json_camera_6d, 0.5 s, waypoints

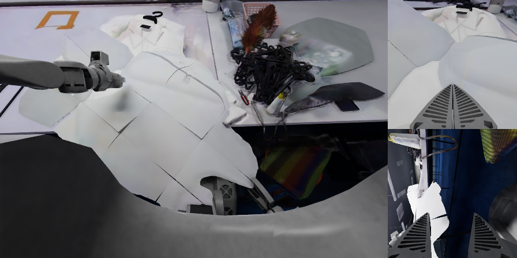R 260 252 693, -41 -61 68, 12 70 70, 94. L -345 -238 762, 0 -27 96, 100 -1 0, 0. Base. Head 0 60. Camera 653, -1 -50 -87
{"right": {"position": [0.260, 0.252, 0.693], "rotation": [0.903, -0.373, 0.214, 0.124, 0.702, 0.702], "gripper": 0.094}, "left": {"position": [-0.345, -0.238, 0.762], "rotation": [-0.007, -0.963, -0.268, 1.000, -0.008, 0.001], "gripper": 0.000}, "base": [0.000, 0.000, 0.000], "head": [0.000, 1.043]}

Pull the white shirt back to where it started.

{"right": {"position": [0.256, 0.244, 0.698], "rotation": [0.902, -0.376, 0.212, 0.128, 0.701, 0.702], "gripper": 0.096}, "left": {"position": [-0.345, -0.234, 0.764], "rotation": [-0.007, -0.966, -0.257, 1.000, -0.008, 0.001], "gripper": 0.000}, "base": [0.000, 0.000, 0.000], "head": [0.000, 1.041]}
